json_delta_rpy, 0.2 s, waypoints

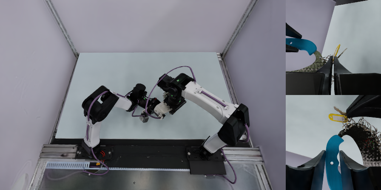R 229 -149 173, 6 -4 -100, 75 66 2, 27. L 231 -91 102, -45 -88 -11, -31 27 -91, 1. Camera -171 14 939, 51 2 -86, 2 -100 -2

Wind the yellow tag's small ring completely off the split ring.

{"right": {"position": {"x": -1.6, "y": 1.8, "z": 7.0}, "rotation": {"roll": 1.8, "pitch": -1.2, "yaw": 0.0}, "grip": 0.00}, "left": {"position": {"x": 0.2, "y": 3.1, "z": -0.5}, "rotation": {"roll": 0.0, "pitch": 0.0, "yaw": 0.2}, "grip": 0.00}}
